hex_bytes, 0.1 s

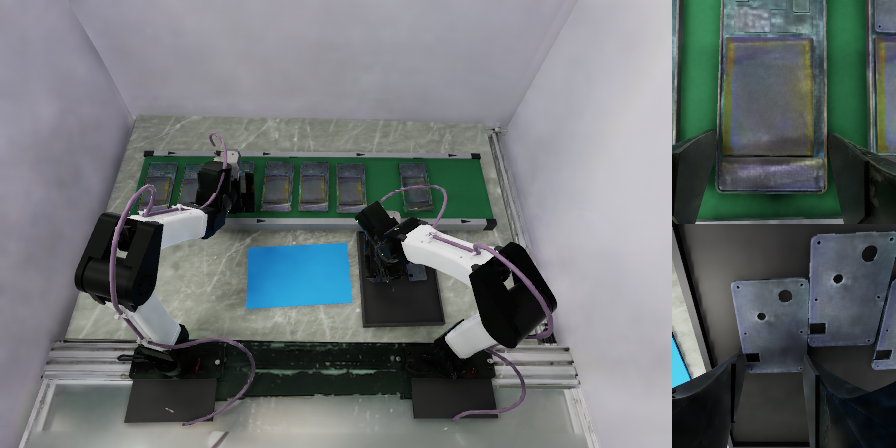R 143 936 391, 0 96 27, 100 0 2, 44. L -242 908 597, 0 60 80, 100 2 -2, 80. Camera 962, 3 87 49, 100 -3 0

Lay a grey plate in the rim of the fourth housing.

8217FD7AB80380C80191F87083376680080080046F
